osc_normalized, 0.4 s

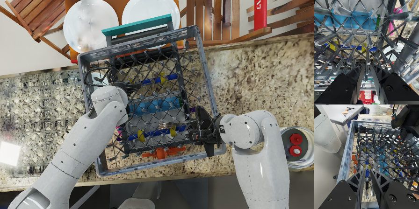R 384 -218 308, -15 61 -78, 97 23 -1, 11. L 546 27 226, 30 10 -95, -28 96 1, 23. Camera 476 -204 1101, 0 12 -99, 1 -99 -12

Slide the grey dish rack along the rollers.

[0.000, 0.000, 0.000, 0.000, 0.000, 0.000, 0.76, -0.008, 0.001, -0.163, -0.001, -0.003, 0.001, 0.47]
